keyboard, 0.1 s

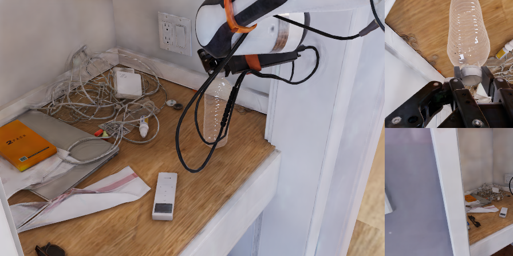R 59 509 935, -21 88 43, -90 0 -43, 30. Camera 704, 0 58 82, 100 0 0

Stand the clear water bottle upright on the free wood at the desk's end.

> x30
